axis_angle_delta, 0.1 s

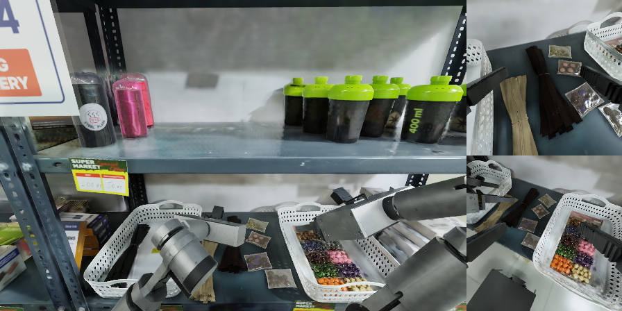R 516 -189 216, 67 32 -66, 44 -90 1, 92. L 631 24 112, 77 -27 -57, -31 -95 2, 92. Base. Camera 129 0 516, 94 0 -33, 0 -100 -1

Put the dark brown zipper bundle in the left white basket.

right position: 0.0 0.0 0.0
left position: 2.2 -1.0 -2.4; rotation: 0.18 0.40 0.90 4.7
base: 0.0 0.0 0.0
